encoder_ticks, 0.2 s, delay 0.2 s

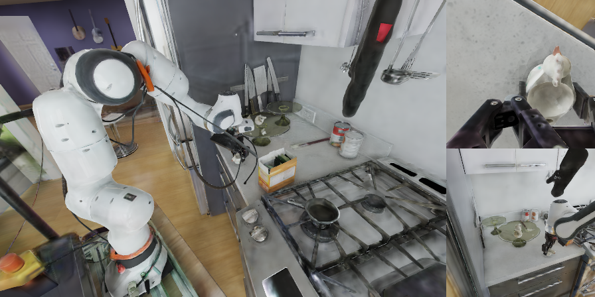R joints 30 5 -24 -133 4 146 -1, 545 55 29, 11 1 -99, -6 100 0, 48. Camera 50 -480 589, 50 66 -56, 75 -65 -10
2393,2107,1770,536,2092,3704,2036,48

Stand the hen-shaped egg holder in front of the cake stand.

2393,2113,1774,527,2096,3735,2037,8
